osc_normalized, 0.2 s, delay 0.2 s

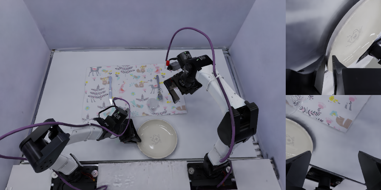R 306 -191 163, 20 12 -97, 50 -86 0, 89. L 147 22 22, 12 -62 -78, 14 -76 63, 15. Camera -164 11 949, 52 -2 -85, -3 -100 1

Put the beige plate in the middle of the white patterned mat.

[0.000, 0.000, 0.000, 0.000, 0.000, 0.000, -0.99, 0.001, 0.000, 0.043, -0.006, 0.009, 0.004, 1.00]
